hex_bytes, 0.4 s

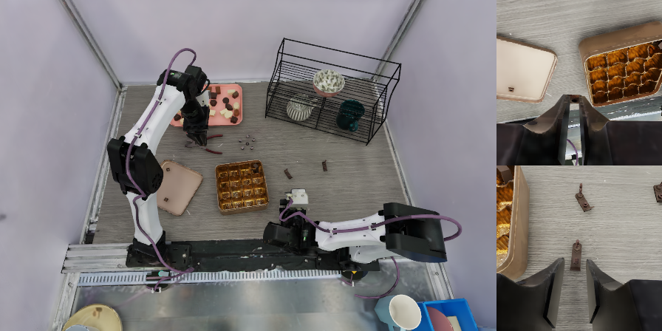R 131 876 305, 0 32 95, 100 -5 1, 25. L -158 767 483, 14 99 6, 99 -14 -5, 12. Camera 939, -1 89 45, 100 1 0

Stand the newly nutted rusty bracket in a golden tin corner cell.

77980B81C7EA815808B7880C8077FF7EA80380AFFF
